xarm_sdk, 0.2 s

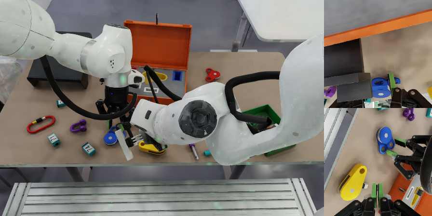R 316 39 97, 51 31 -80, 69 40 60, 0. L 393 151 18, -33 10 -94, -27 -96 0, 36. Camera -135 12 713, 66 -3 -75, -2 -100 2
right.set_servo_cartesian([316.0, 38.8, 96.9, 143.4, -0.3, 120.5])
right.set_gripper_position(4)
left.set_servo_cartesian([392.7, 151.4, 17.6, -179.8, 20.1, -15.8])
left.set_gripper_position(379)

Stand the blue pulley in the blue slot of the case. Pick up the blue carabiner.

right.set_servo_cartesian([326.5, 19.2, 98.5, 147.2, -0.4, 121.5])
right.set_gripper_position(162)
left.set_servo_cartesian([392.4, 151.2, 18.6, -179.8, 20.2, -15.8])
left.set_gripper_position(383)
